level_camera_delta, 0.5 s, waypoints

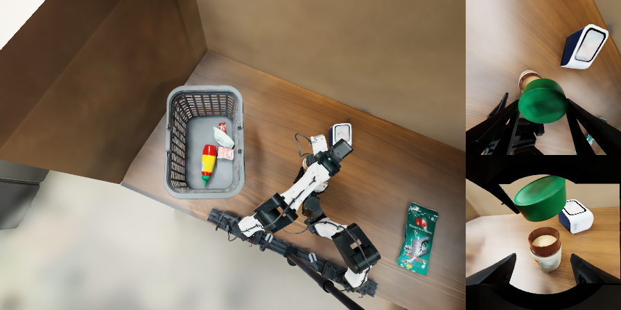R 359 1129 134, 19 22 96, 97 13 -22, 90. L 373 1041 181, 24 94 26, 93 -30 20, 67. Camera 1199, 0 98 19, 100 0 0

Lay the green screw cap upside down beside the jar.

R517486487487478546501 L485482505533533484459
